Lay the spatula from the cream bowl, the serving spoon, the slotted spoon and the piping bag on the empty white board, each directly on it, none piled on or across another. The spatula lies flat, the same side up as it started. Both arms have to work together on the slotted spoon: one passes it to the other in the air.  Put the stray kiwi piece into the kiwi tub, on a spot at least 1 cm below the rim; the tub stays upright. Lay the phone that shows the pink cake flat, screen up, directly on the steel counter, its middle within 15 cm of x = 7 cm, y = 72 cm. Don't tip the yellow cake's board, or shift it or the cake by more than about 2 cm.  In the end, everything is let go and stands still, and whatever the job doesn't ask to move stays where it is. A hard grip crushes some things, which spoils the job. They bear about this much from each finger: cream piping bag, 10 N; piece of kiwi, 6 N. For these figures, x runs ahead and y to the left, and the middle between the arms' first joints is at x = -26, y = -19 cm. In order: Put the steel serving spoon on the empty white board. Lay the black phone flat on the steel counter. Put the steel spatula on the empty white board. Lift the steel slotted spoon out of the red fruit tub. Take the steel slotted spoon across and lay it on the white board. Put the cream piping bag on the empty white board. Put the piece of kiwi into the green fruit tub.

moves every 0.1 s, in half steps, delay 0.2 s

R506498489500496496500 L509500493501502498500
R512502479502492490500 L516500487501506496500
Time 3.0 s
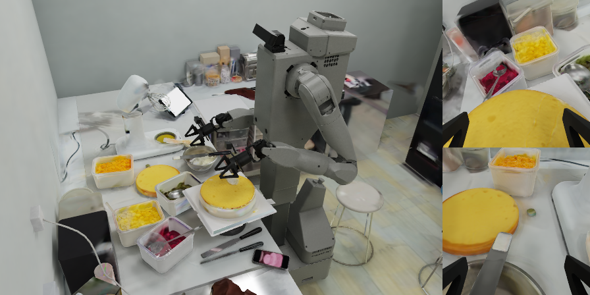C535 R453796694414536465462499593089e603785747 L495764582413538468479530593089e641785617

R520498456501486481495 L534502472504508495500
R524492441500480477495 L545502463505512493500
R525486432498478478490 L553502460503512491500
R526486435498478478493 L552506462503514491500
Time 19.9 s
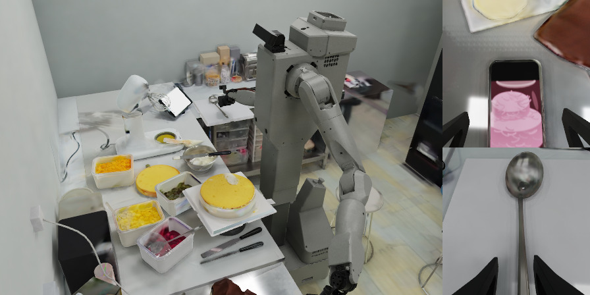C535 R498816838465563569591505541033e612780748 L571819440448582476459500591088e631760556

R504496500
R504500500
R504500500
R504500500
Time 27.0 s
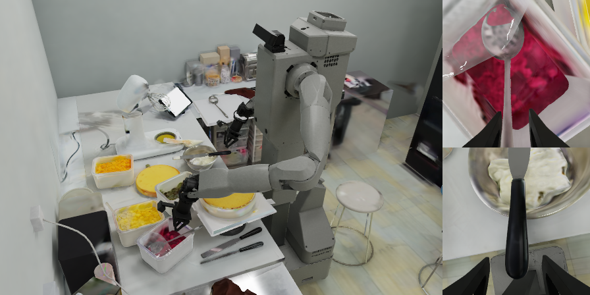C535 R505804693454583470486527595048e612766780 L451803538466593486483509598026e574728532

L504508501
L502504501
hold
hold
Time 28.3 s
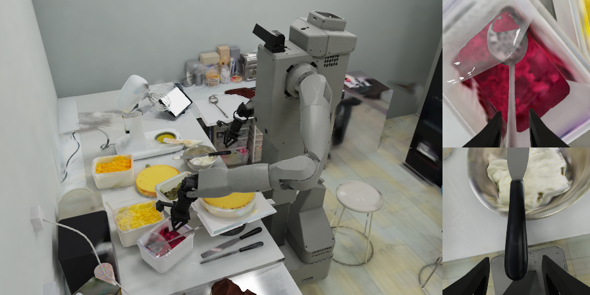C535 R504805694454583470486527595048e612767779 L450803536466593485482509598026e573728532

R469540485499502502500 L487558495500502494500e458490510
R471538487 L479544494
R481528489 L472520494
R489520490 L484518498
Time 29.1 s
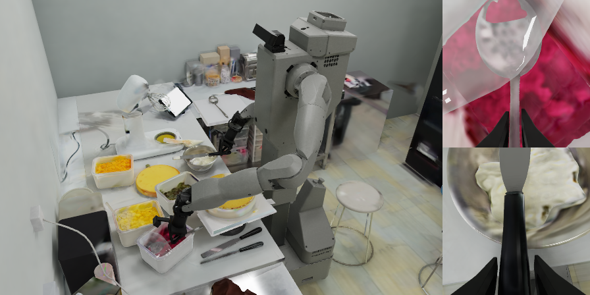C535 R497815690453583471488526596031e605773776 L448819533471595485483510598011e564728535

R503500499500500500473 L499500504503500499491
R502500501500500500473 L499502504500502500491
R500492500499500502490 L497490501501500498491
R500484500 L496480500
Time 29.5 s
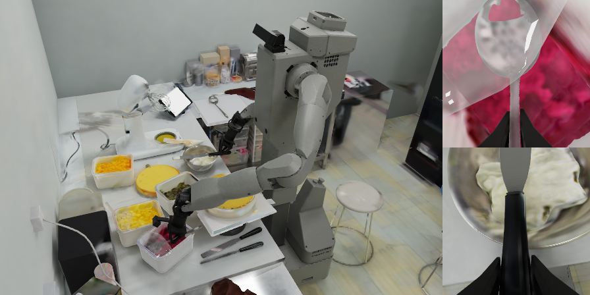C535 R497815690453583471488526596028e606773775 L448819533471595485483510598010e564727534

R496466500501500509490 L496464499501500496491
R490448498501500515490 L493446495500500496491e491462488
R489454500501500515490 L502442501501506498491e502454482
R494470500500500513490 L513440499498514499491
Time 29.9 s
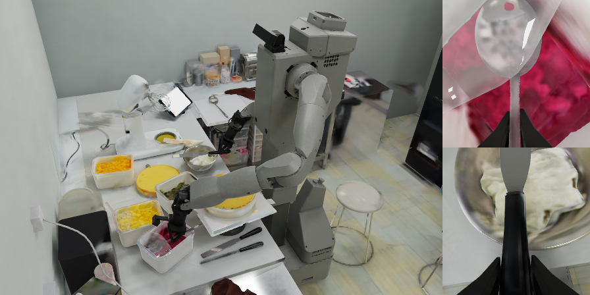C535 R496812690450582471487526596028e606773775 L448816534475596486483510598009e564726534

R497486501500500506490 L533458502498520499491
R503494499e511498493 L547480506499522502491
R501496498e513500488 L551488512500524504491
R500496500 L553486513500524504491
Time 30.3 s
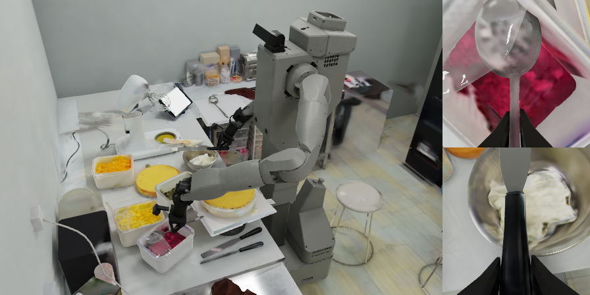C535 R495807690444578472486524596028e605772777 L449806536474596489493510599009e565719531

R500496500 L532464505500518511491
R500496500 L508442501502512518491
R500496500 L493450495501506515491
L492458493502504511491
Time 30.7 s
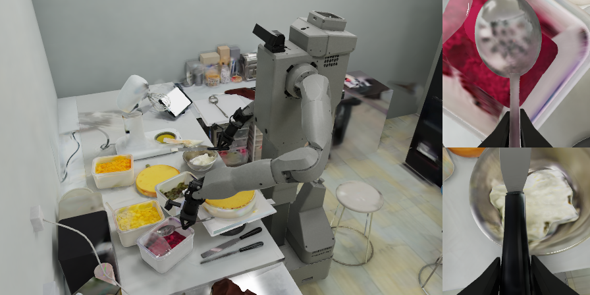C535 R495807689445578471485525596028e606772776 L460804541469595495511508599009e576715527

L494466498504502512491
L494466500504502512491e525500496
Re510500491 L496468494503502510491e523502496
Re510500491 L498480493502502507491
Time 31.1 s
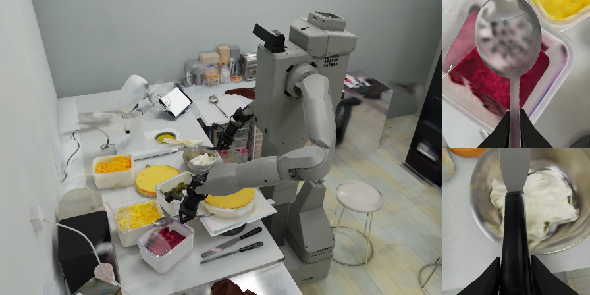C535 R495807689445578471485525596028e607772776 L458796542460592499513507599009e581712525

L506492496502500505491
L501488496502500505491
L501486496502500505491
L499484497502500507491
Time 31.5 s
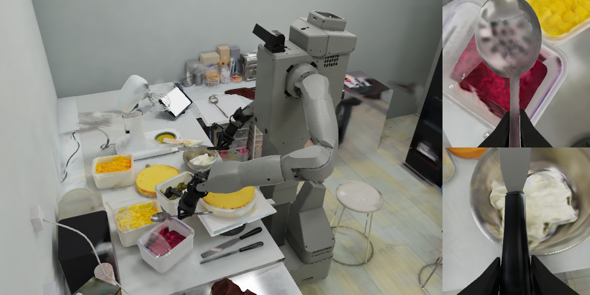C535 R495806690444578471486525596028e608772775 L456791541455589500514506599009e583712525

L499486497
L501492496
L501496496
L501496496
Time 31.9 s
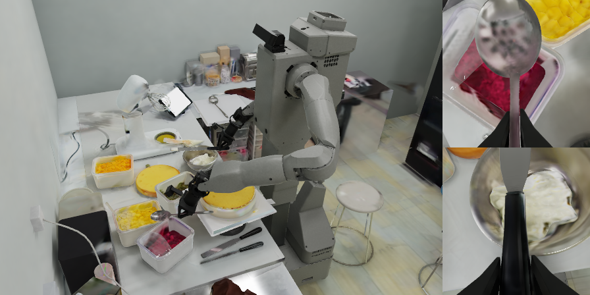C535 R495807690444578471485525596028e608772775 L456790542452588501514506599009e585711524

L501496496
L501496496
L500498496
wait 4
R500500513502504501490 L495492509506504500491
R500500523503508499490 L491488518511508500491
R500502547505516498490 L480476531518510498491
